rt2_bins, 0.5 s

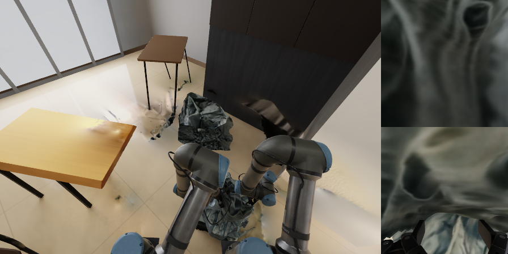R 386 -364 326, -6 34 -94, 84 52 14, 87. L 376 -218 322, 9 -43 -90, -97 -23 1, 88. Camera -93 23 1515, 70 0 -72, 3 -100 3

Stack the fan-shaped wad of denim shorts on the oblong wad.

0 127 125 125 128 128 128 0 127 125 125 128 128 128 0
